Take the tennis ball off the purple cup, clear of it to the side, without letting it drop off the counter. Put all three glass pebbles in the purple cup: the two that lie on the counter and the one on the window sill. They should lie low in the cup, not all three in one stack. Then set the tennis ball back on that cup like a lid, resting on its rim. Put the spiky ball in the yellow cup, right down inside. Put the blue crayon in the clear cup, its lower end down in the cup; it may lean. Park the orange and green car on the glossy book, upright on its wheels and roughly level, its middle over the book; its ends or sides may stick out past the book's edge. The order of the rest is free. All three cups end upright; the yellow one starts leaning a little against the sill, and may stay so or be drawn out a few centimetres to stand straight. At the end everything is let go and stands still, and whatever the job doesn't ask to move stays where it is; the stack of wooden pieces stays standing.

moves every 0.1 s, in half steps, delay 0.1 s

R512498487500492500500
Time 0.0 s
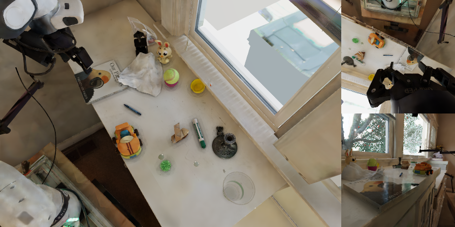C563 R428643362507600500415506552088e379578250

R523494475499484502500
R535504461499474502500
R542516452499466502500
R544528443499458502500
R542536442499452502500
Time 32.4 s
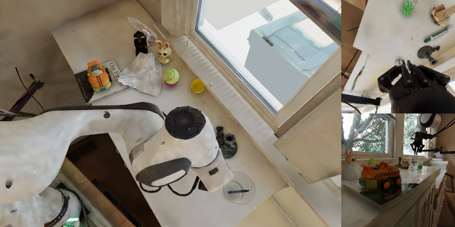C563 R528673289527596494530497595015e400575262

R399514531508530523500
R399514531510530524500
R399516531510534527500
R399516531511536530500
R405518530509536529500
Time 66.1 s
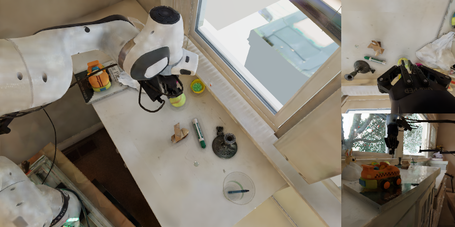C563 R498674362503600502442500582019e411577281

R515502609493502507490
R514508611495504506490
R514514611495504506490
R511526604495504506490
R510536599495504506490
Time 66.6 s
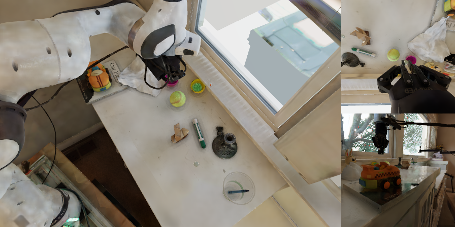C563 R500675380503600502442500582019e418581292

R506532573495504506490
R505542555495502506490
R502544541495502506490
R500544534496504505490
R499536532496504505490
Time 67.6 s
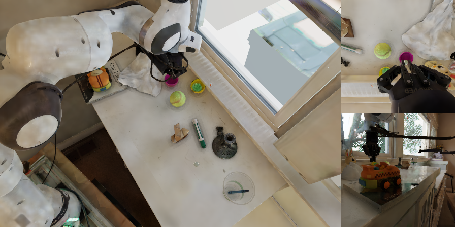C563 R502688389501600499443501582019e425587303

R496522522
R495524521
R495520521
R494516518
R493512517
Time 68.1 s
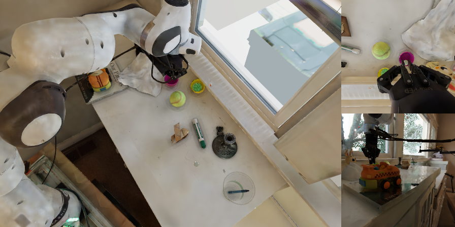C563 R502690390501600499443501582019e426588304

R493508517
R493506517
R493506517
R494506515
R499504512
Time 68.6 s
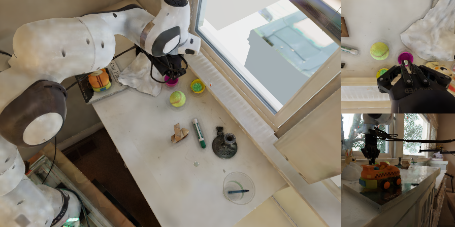C563 R501691391500600499443501582019e426589304

R503502507
R504500501
hold
R501498496
R498498496
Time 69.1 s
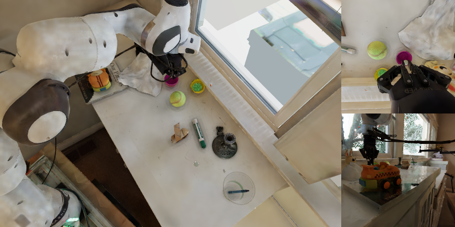C563 R502692393500600500444500583019e427589305

R495498496
R495498496
R495498496
R496498495
R498498496
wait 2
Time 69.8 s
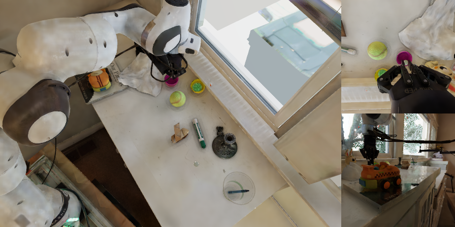C563 R501692392499600499444500583019e427590305

hold
R498498499501498498519
R498500499501498498519
R498500499501500498519
R500500497501500498511
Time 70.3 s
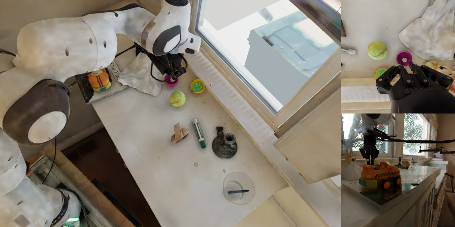C563 R501692392499600499444500583036e427589305

R503480490
R503462482
R507442466
R507430449
R510432431
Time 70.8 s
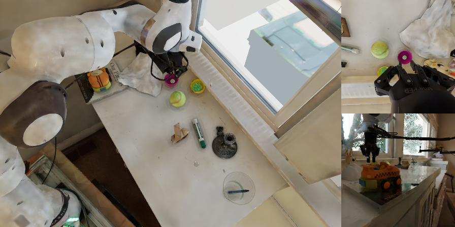C563 R503685390500600500445500583038e426587302

R512442418
R513458406
R514470399
R510482397
R510488397
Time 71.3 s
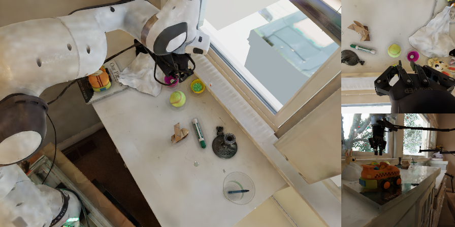C563 R507675376500600500445500584038e422583294

R510492397
R510494397
R510494397
R512496398
R514496399
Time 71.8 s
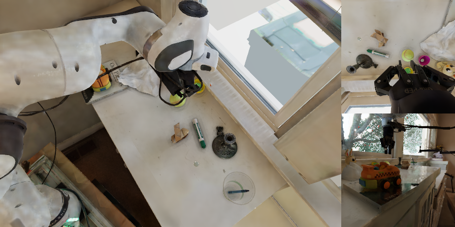C563 R511674358499600500445500584038e418579286

R515496400
R514494402
R516494403
R517494401
R517496401
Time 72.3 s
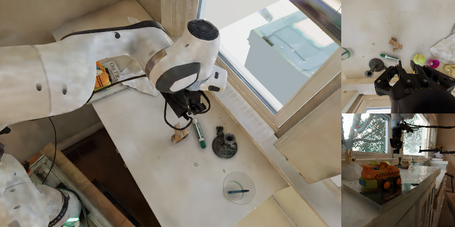C563 R514672340499600500445499584038e415577280

R520498401
R520502401498494496500
R521510402498494496500
R521518402498494496500
R522530405498496496500
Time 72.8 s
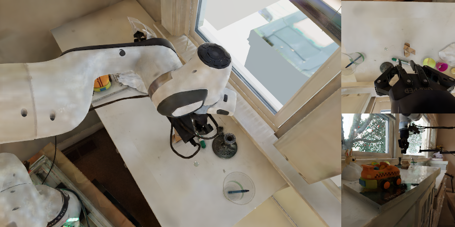C563 R517672323497600501445498584038e413576275

R524540409497496493500
R522554418497496493500
R520558431497494493500
R516550447497494493500
R515548462496494495500
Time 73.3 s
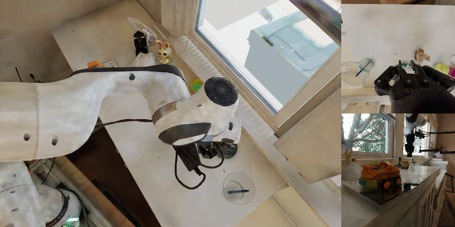C563 R520680309497600501445497584038e413576273

R517544470496496495500
R518542476496496495500
R519540477496496495500
R520534480497496493500
R518530481497496493500
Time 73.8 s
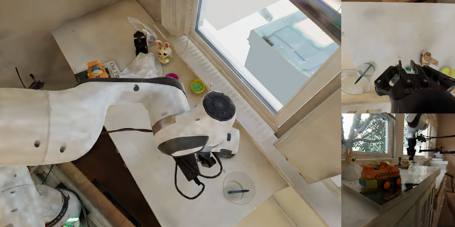C563 R520686306497600501445498584038e415576273

R517528483497496493500
R517526483498496496500
R517526483498496496500
R518522486498496496500
R515518489499496494500
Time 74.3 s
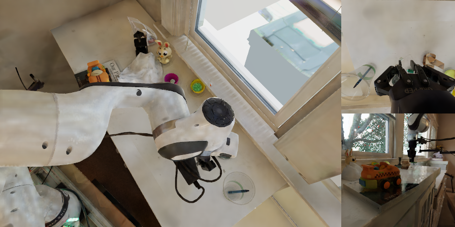C563 R520690304498600500445498584038e416577274

R516514492499496494500
R515510493499496494500
R513508492498496496500
R513508492
R512508494
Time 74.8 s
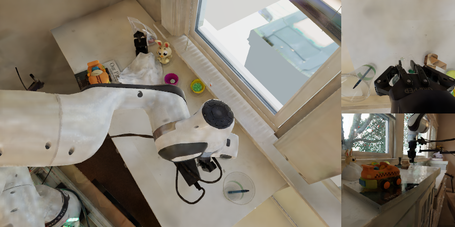C563 R521691304499600500444499583038e416577274

R509506494
R505504496
hold
hold
hold
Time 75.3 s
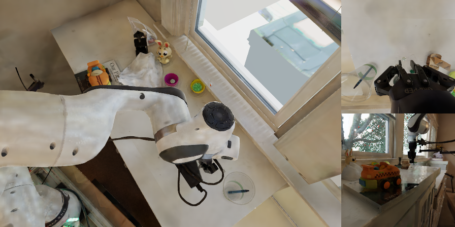C563 R522692303500600500443500582038e417577275

hold
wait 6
R499512502
R499526502
R499528502
R499536502
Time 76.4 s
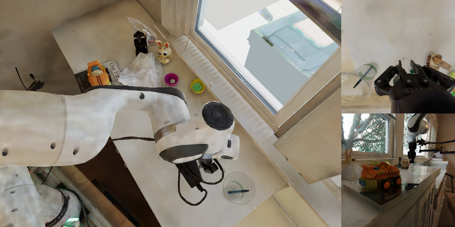C563 R522693303500600499443501582038e418577275

R498538503
R498536503
R498534503
R498526503
R496526505
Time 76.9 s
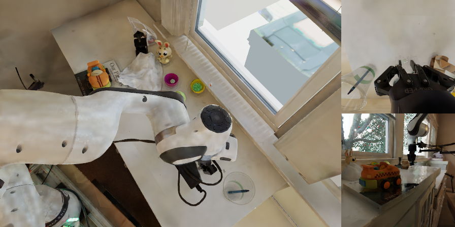C563 R523698303500600498443502582038e420578276

R496526505
R495526504
R495522504
R495516506
R495512506
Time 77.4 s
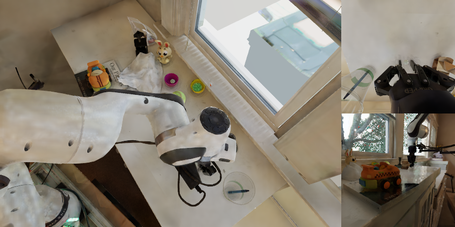C563 R523700303500600498443502582038e421578277

R495510506
R495510506
R495510506
R495508506
R496506505
R499504504
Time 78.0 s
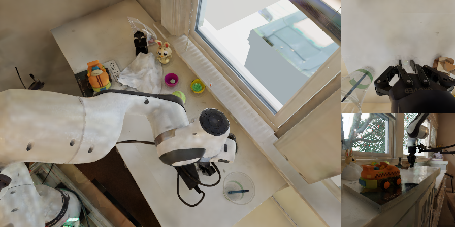C563 R522701303500600499444501583038e421578277

hold
hold
hold
hold
R500498500500500500462
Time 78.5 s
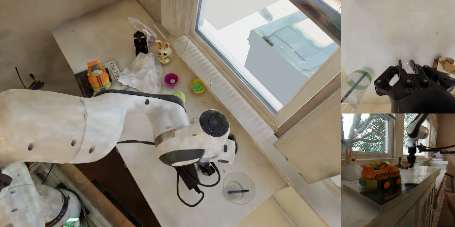C563 R522702303500600499444500583038e421578277

R500500500500500500462
R500500500500500500466
R500500500500500500476
R500500500500500500483
R500500500500500500483
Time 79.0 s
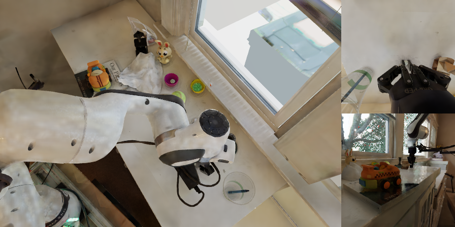C563 R522702304500600499443500582017e421578277

R496478509500500500483
R494458518
R492432529
R485410534
R481396536
R478392534
R478392531496504502490
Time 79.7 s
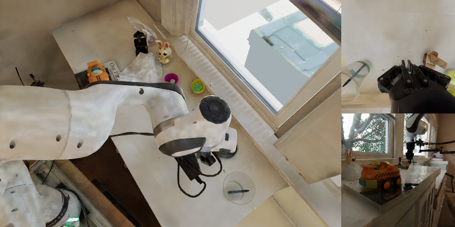C563 R522689311500600502442499581017e417577275

R479398529494504501490
R478404534493506503490
R478410538492506501490
R476422547492506501490
R476432554490506500490
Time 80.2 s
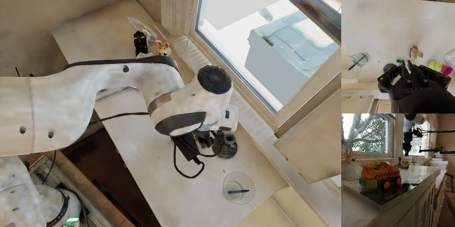C563 R518673321500600504442497581017e412576274

R473448562490506500490
R474462567490506500490
R474478570490506500490
R476490571489506502490
R479506571489506502490
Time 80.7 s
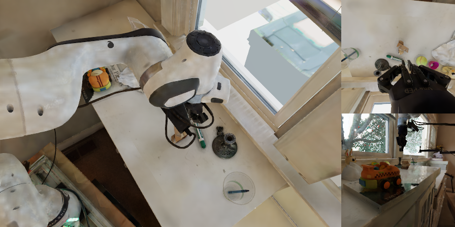C563 R512667337501600504441497581017e411576276

R482516573489506502490
R483522574490506500490
R487524577492506501490
R489524581493506500490
R492524583494508498490
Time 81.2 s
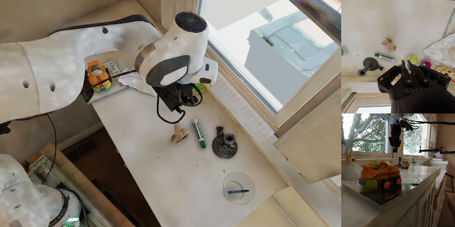C563 R506671352499600502441498581017e413577281

R492524586494508498490
R491526587495508496490
R491526587497508498490
R491526587497506498490
R491526587496506499490
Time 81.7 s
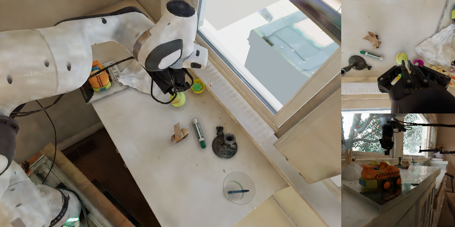C563 R502677368499600501441498581017e417579288

R492526590496508499490
R491526592497508498490
R492526590497508498490
R499520566497506498490
R503522554497506498490
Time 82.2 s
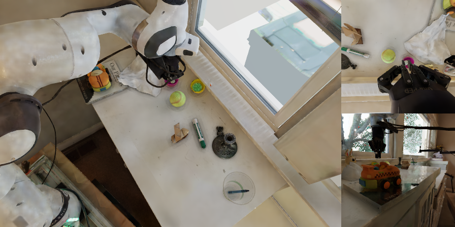C563 R497682384499600501441498581017e421583296

R506522546497508498490
R505522541495508496490
R505518534495508496490
R506520522495506496490
R511520513495506496490
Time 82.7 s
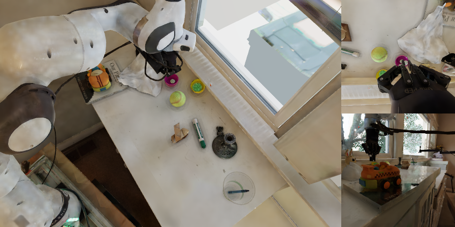C563 R496686391498600501441498581017e423586301

R514522505496506495490
R513520502496506495490
R512520501496506495490
R508520499495506496490
R508520496495506496490
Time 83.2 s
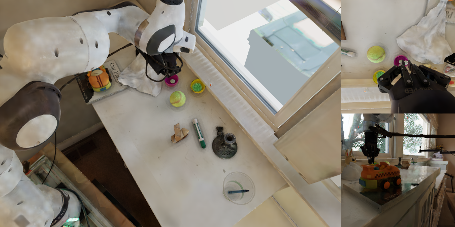C563 R496690392498600501441498581017e425587302

R508516496495506496490
R508510496496506495490
R506506495496506495490
R506502495496506495490
R505502494495506496490
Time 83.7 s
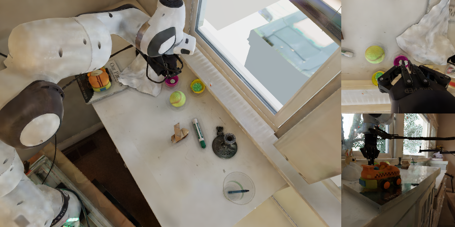C563 R497691392498600501441498581017e425587303

R505502494495506496490
R505502494495504496490
R504502495
R502502497
hold
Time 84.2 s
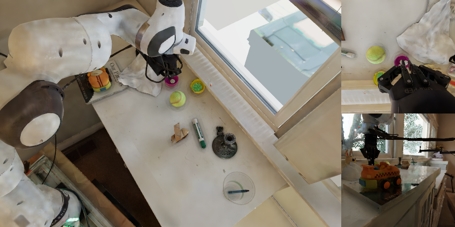C563 R497692392500600500444500583017e425588303

hold
hold
hold
hold
R501498498500500500521
R501498498500500500521
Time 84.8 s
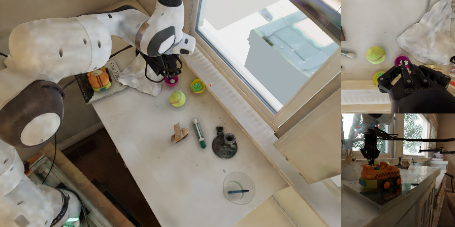C563 R497692392500600499444500583017e425588303

R501500498500500500521
R501500498500500500512
R508482496
R517464493
R538448485501500498500
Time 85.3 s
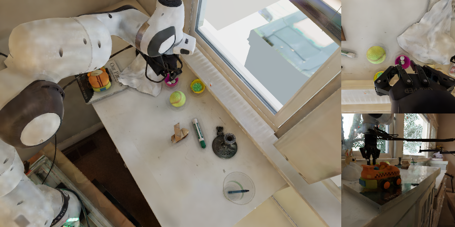C563 R498691392500600500444501583038e426588303

R556438477
R569438469504498498500
R577440465504496498500
R577446465504494498500
R577450469504494498500
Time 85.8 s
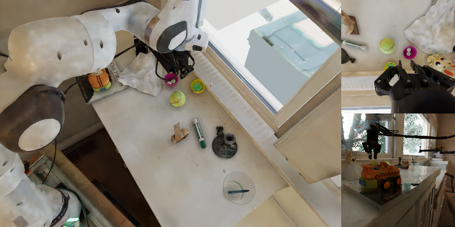C563 R511681387504600501446501584038e427588301

R577452472504494498500
R578456475504494498500
R581462477504494498500
R584466479504494498500
R587476479504494501500
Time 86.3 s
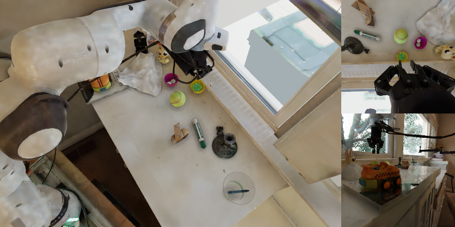C563 R526672380508600503446502584038e431589300

R588484480503494502500
R564494490503494502500
R540522502504494505500
R516540512504494505500
R506550516504494505500
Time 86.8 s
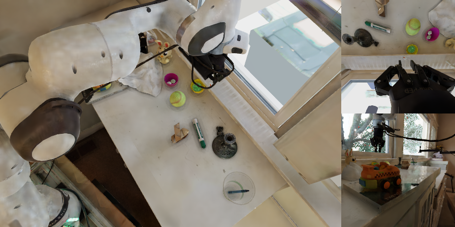C563 R537672375509600502446503584038e436592301

R503542517506494505500
R504536518508494503500
R503530517509494501500
R501526516509494501500
R498524513509494501500
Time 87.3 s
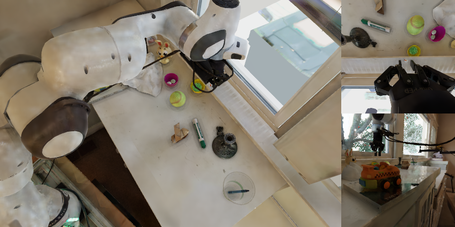C563 R538678375508600501446504584038e438594303

R496524512509494501500
R496524512509494501500
R496524512508494503500
R496520512508494503500
R496516512509496501500
